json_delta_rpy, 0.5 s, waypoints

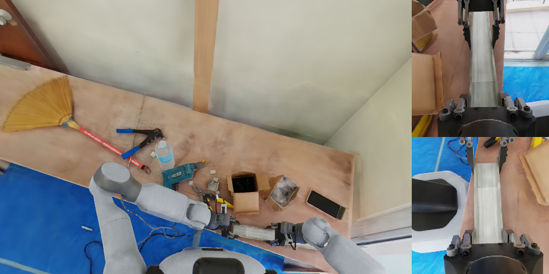R 206 -259 22, 6 43 -90, 99 -13 1, 50. L 221 -140 27, -8 -64 -77, -99 13 0, 50. Camera 64 30 1242, 46 0 -89, 3 -100 2

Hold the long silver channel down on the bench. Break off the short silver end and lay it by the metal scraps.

{"right": {"position": {"x": -0.1, "y": 0.1, "z": 0.0}, "rotation": {"roll": -0.4, "pitch": 0.3, "yaw": -0.8}, "grip": 0.08}, "left": {"position": {"x": 0.2, "y": 1.3, "z": 4.2}, "rotation": {"roll": 8.3, "pitch": -1.3, "yaw": 0.3}, "grip": 0.09}}
